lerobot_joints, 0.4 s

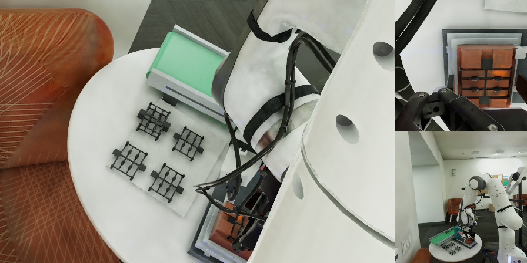R joints 8 20 -44 -151 42 161 53, 293 -286 64, 0 0 -100, 78 -63 0, 77. Camera 0 197 702, 52 -50 -69, -30 -86 40
{"j1.pos": 8.4, "j2.pos": 20.1, "j3.pos": -44.3, "j4.pos": -151.0, "j5.pos": 42.0, "j6.pos": 161.2, "j7.pos": 53.4, "grip.pos": 88}

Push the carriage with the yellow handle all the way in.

{"j1.pos": 14.0, "j2.pos": 16.1, "j3.pos": -51.3, "j4.pos": -153.1, "j5.pos": 36.5, "j6.pos": 160.1, "j7.pos": 57.0, "grip.pos": 96}
